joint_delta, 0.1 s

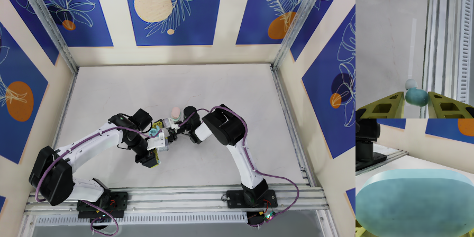R joints 37 134 59 71 -72 -14, 264 97 79, -33 94 -2, 92 32 20, 58. L joints -38 79 54 -60 35 40, 127 82 123, -29 -50 -82, -92 -9 38, 19. Camera -179 -9 961, 52 0 -86, -2 -100 -1

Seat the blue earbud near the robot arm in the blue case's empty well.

R500500500500500500460 L545499553445485396496
